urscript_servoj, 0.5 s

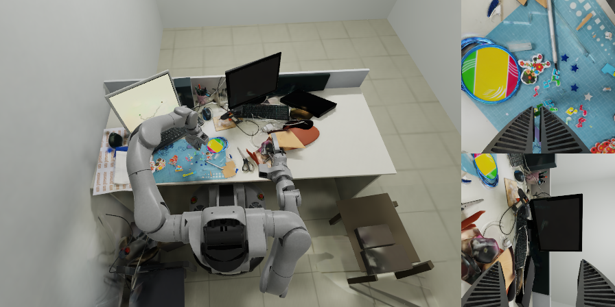R joints -126 13 10 -168 -82 16 56, 439 -240 286, 94 2 -33, 33 2 94, 119. L joints -23 19 145 -70 -33 -5 -51, 588 162 47, 5 -1 -100, -79 61 -5, 9. Camera -189 -26 1308, 50 -1 -87, -4 -100 -2
servoj([-2.2011, 0.2255, 0.1816, -2.9392, -1.4329, 0.2772, 0.9730]) # right
rq_move(2) # right
servoj([-0.4022, 0.3231, 2.5268, -1.2304, -0.5827, -0.0957, -0.8882]) # left
rq_move(236) # left

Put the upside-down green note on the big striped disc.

servoj([-0.3033, 0.1923, 2.4090, -1.1773, -0.5969, 0.0974, -0.8586]) # left
rq_move(240) # left
